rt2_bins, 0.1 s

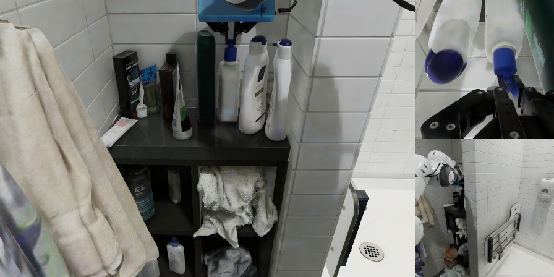R 851 256 334, 52 -16 -84, 30 95 1, 15. Camera 135 471 522, 83 -18 -53, -22 -98 -1

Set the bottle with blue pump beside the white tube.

0 128 128 128 128 128 128 254
